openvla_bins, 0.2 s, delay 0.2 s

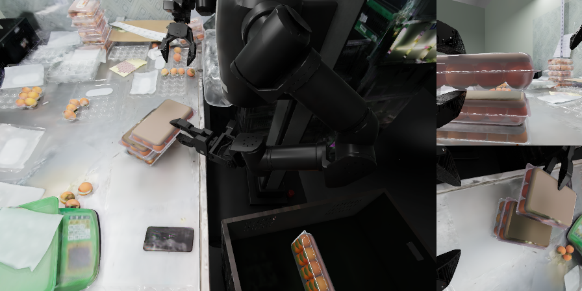R -179 -343 948, -16 95 27, -96 -21 17, 92. L -166 -65 808, -87 -39 32, 1 62 78, 51. Camera 756, 0 -62 -78

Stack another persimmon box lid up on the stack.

128 128 128 128 128 128 255 128 128 128 128 128 128 29
